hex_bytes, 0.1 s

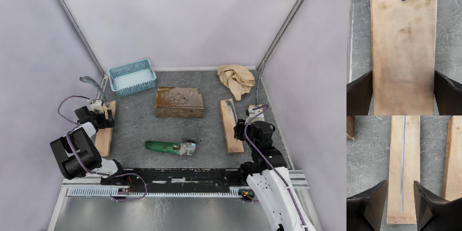R 307 712 327, 0 51 86, 100 1 0, 39. L -424 813 423, -5 71 70, 100 0 6, 80. Camera 855, -3 87 49, 100 3 0

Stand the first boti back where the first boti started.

8008008008008008008C57C38078327FD7F37FB8C0
